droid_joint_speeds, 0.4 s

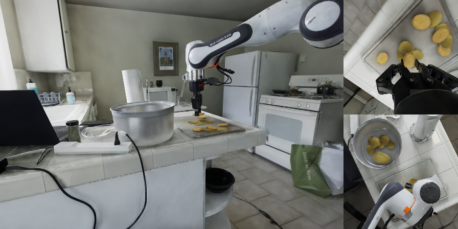R joints -7 40 5 -69 -7 107 -22, 734 -51 57, -4 -5 -100, -36 93 -3, 43. Camera 219 692 243, 67 -71 -21, -73 -68 -3

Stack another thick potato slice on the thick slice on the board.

[-0.13, 0.17, -0.09, 0.26, 0.15, 0.06, 0.36, 0.63]
